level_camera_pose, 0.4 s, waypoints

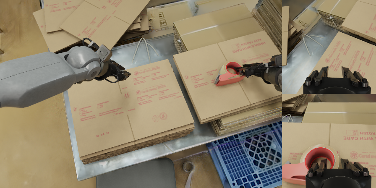R 480 871 502, -22 77 60, 94 0 35, 39. L -61 763 417, 39 83 40, 71 0 -71, 37. Camera 1096, 0 92 38, 100 0 0
R620718375478577560594500535039 L485691354539583540571500429037

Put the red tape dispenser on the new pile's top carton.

R624701365478576561594500535040 L485691354539583540571500429038
